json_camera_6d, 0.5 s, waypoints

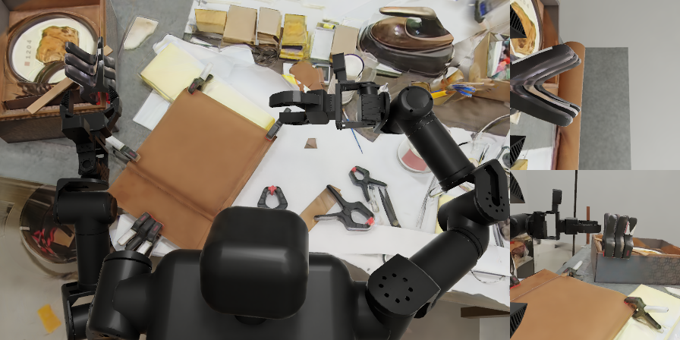R 33 -143 1005, -95 2 30, 30 25 92, 94. L -420 -217 1064, -15 -93 32, 99 -14 6, 94. Camera 1167, 1 -36 -93
{"right": {"position": [0.033, -0.143, 1.005], "rotation": [0.058, -0.969, 0.241, 0.297, 0.248, 0.922], "gripper": 0.094}, "left": {"position": [-0.420, -0.217, 1.064], "rotation": [0.009, -0.327, -0.945, 0.988, -0.142, 0.059], "gripper": 0.094}}

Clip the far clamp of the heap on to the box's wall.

{"right": {"position": [0.033, -0.143, 1.005], "rotation": [0.060, -0.969, 0.241, 0.297, 0.248, 0.922], "gripper": 0.094}, "left": {"position": [-0.417, -0.203, 1.057], "rotation": [0.011, -0.324, -0.946, 0.988, -0.142, 0.060], "gripper": 0.094}}
